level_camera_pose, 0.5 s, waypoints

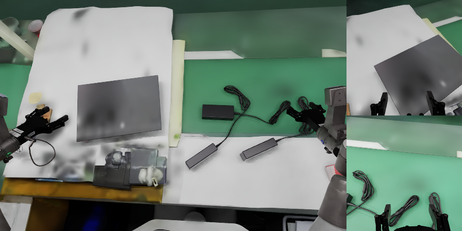R 377 712 287, -8 60 79, 100 0 10, 70. L -439 582 239, 33 58 74, 91 0 -41, 70. Camera 832, -9 93 35, 100 10 0
R594678322492560579600500510070 L390645310533558574591500459070

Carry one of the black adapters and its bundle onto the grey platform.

R604684313507565575600500491070
